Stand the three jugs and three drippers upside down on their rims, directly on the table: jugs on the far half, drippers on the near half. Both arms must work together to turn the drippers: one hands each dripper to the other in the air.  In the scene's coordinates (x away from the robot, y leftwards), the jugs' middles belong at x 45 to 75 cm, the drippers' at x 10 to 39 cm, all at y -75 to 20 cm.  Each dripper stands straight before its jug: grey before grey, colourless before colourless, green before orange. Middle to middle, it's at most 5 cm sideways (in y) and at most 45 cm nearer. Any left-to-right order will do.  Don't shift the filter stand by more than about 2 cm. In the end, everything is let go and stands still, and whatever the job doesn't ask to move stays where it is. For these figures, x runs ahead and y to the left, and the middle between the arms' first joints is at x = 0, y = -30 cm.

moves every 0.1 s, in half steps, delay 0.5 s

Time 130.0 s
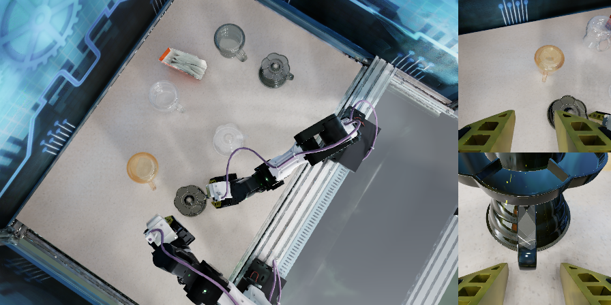C581 R485844269422560483477498597048 L456780248445563555571501571037

R498384486486500520506 L500500500500500500517
R494384485484500520500 L500500502500500500509
R490394483484500520500
R486398482484500520500
R483396480485498522500
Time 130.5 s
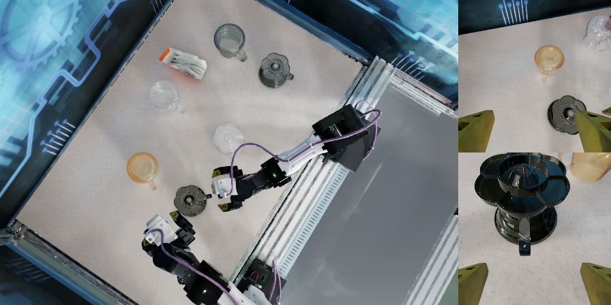C581 R489834271422561484477497597088 L456780248445563555571501571080

R481390478483498522500
R479380477483498524500
R477376477481498527500
R475378475481498527500
R472382473481498527500
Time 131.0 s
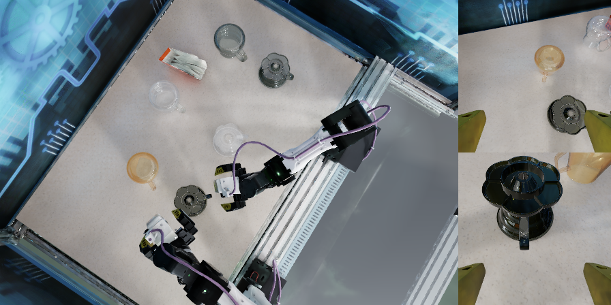C581 R491831272423562485477496597092 L456780248445563555571501571092

R472386471481498527500
R470386472481498527500
R468384470480498529500
R468382470480498529500
R470392474481498527500
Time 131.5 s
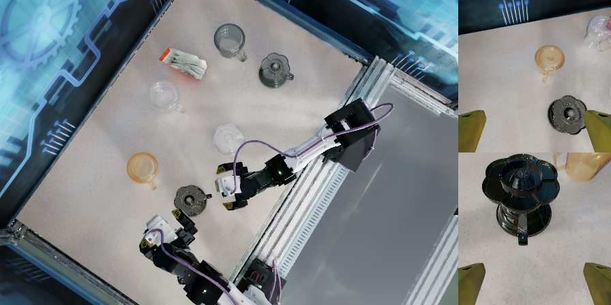C581 R493830273424564485477495597092 L456780248444563555571501571093

R479422480484500520500
R489460489491500511500
R495490493495500505500
R498498496
R498498496
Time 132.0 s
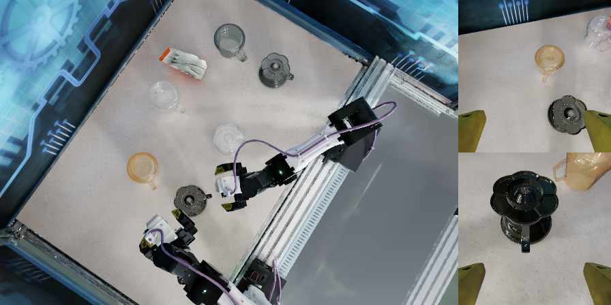C581 R491823271421559483477497597092 L456780248444563555571501571093

hold
hold
R500504500
R502506500
R502508500
